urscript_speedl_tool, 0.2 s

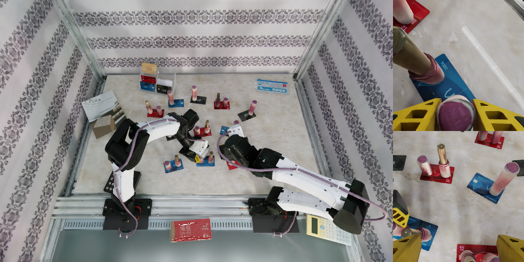R 123 796 390, -23 68 70, 95 0 32, 63. L 3 908 381, 52 76 -38, -58 -1 -81, 24. Camera 957, -1 87 50, 100 2 0

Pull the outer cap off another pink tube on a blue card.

speedl(in_tool([0.033, 0.176, 0.059, 0.47, -0.01, -0.52]), a=5) # right
rq_move(93) # right
speedl(in_tool([-0.001, 0.001, -0.002, 0.00, 0.00, 0.00]), a=5) # left
rq_move(255) # left
